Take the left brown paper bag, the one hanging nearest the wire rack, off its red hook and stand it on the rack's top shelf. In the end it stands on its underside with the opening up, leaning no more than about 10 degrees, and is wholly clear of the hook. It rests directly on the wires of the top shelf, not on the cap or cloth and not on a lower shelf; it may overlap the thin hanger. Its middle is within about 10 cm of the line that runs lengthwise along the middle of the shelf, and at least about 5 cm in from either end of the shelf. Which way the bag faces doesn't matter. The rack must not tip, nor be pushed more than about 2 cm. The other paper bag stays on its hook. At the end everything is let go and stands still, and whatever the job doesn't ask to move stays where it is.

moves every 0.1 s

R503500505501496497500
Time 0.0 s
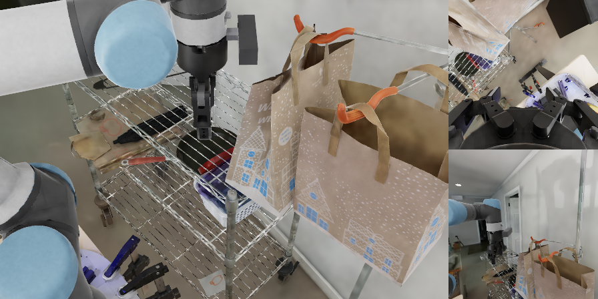C545 R491620382501600501501501400085

R507500510502493494500
R515499522505485487500
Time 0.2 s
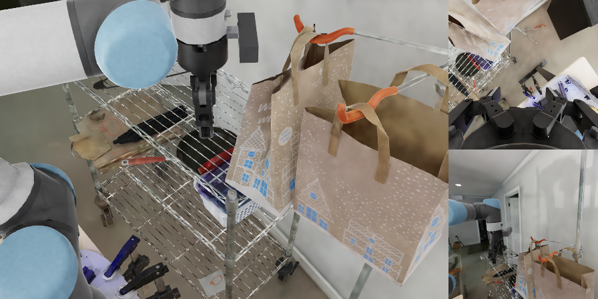C545 R491619383502600502502502400085

R521499533508478481500
R527499544510470475500
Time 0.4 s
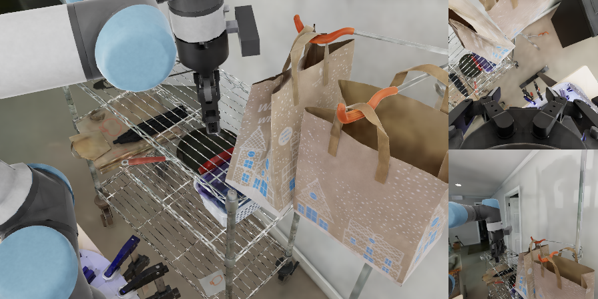C545 R494619386510599506511504401085

R531498551512465470500
R533498556513462467500
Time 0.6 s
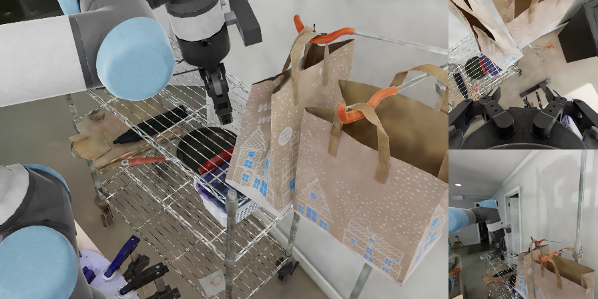C545 R497619391518598511522506403085

R534498558514460466500
R533497557513461467500
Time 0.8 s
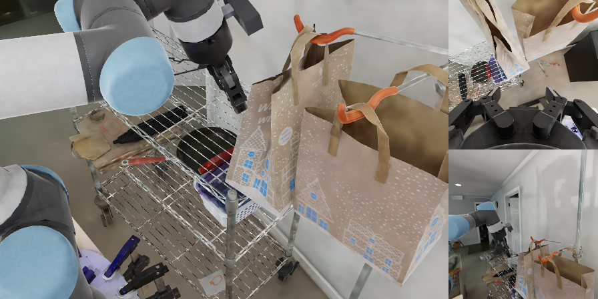C545 R502618398529594520538508408085

R531498554512463468500
R525499545510469473500
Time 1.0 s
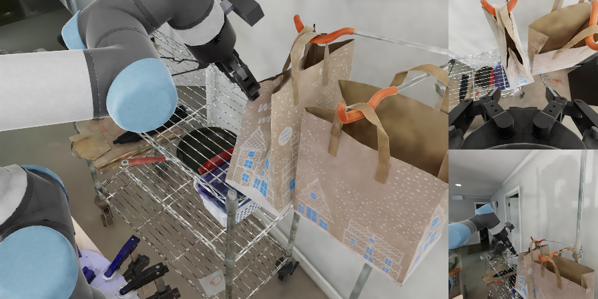C545 R506618405538587531554506416085

R519500536508475478500
R512501524505484486500
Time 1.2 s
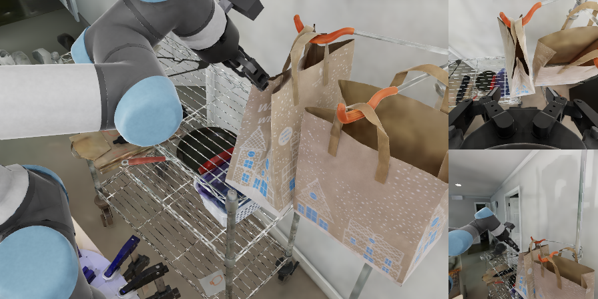C545 R510617411544580541566502425085

R507502514503490492500
R503503507501495496500
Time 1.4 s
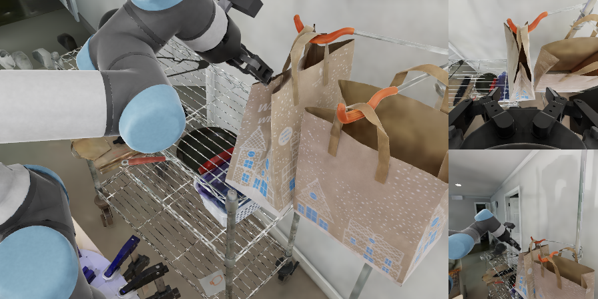C545 R510617413545577544570501428085

R501504503
R500504501
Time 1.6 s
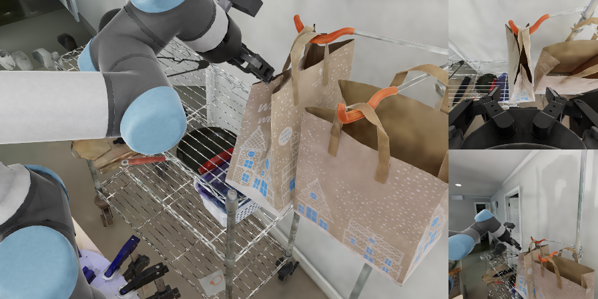C545 R511616414546576545571500429085

R500505500
R499504500
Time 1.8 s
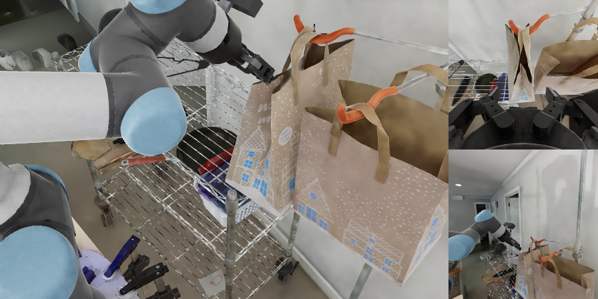C545 R511617414546576546571500430085

R499503500
R499502500
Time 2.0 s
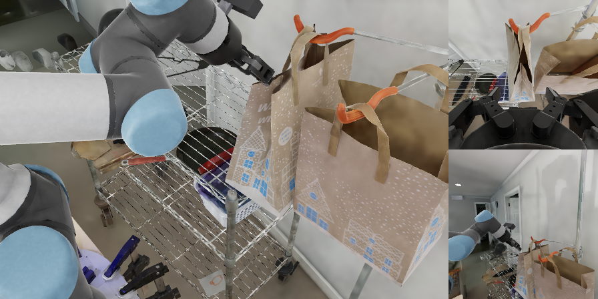C545 R511617414545577545571500430085

hold
hold
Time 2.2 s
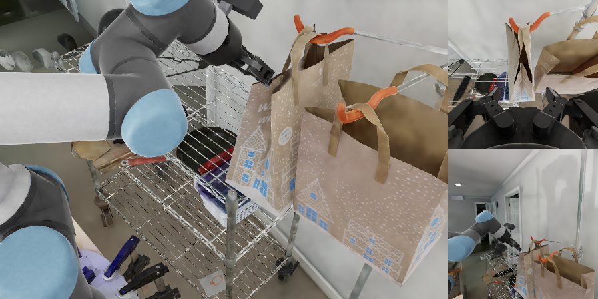C545 R511618414545577545571500430085

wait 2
R506504505503500498500
R512508511505500495500
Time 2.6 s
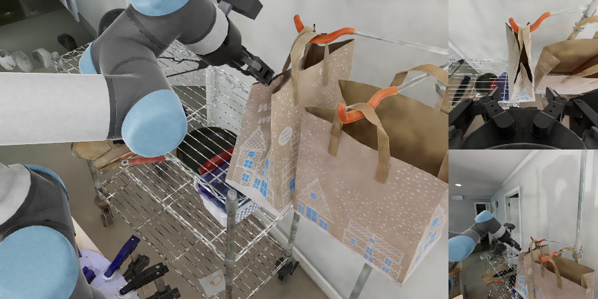C545 R511618414546576546571500430085

R523517523510500490500
R533525533514500486500
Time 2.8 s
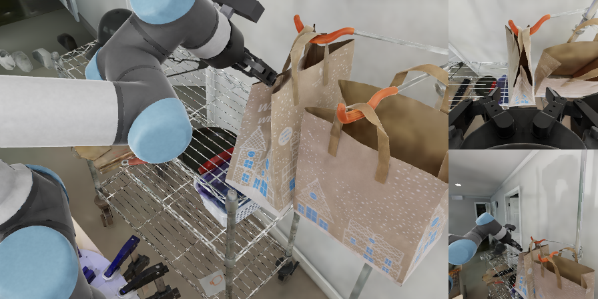C545 R513619415547574547571500430085

R541531541517500482500
R546536547520500480500
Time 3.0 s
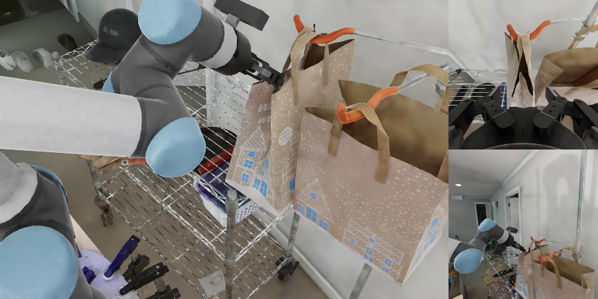C545 R519623421553566553571499430085

R544535545518500481500
R540534542517500483500
